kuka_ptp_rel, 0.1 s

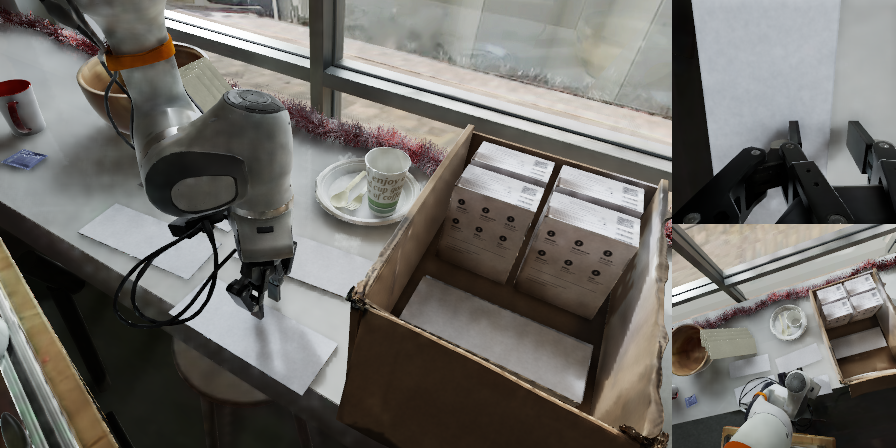R joints -13 25 -7 -149 0 172 56, 371 -148 18, -7 -2 -100, 96 27 -7, 40. Camera 134 -542 603, 52 53 -68, 73 -69 2

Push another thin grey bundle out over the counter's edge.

PTP_REL {A1 -0.13, A2 -0.14, A3 -0.03, A4 -0.27, A5 -0.06, A6 0.12, A7 -0.09}
